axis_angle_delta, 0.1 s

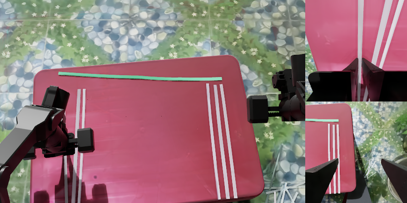R 329 -301 164, 32 -1 -95, 0 -100 1, 85. L 279 252 12, -3 -1 -100, 9 -100 0, 5. Camera 39 14 957, 38 -1 -93, -3 -100 0

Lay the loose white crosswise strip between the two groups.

right position: 0.0 0.0 0.0; gripper: 8.6
left position: 0.0 0.2 0.5; rotation: 0.83 0.25 0.50 0.8; gripper: 0.2
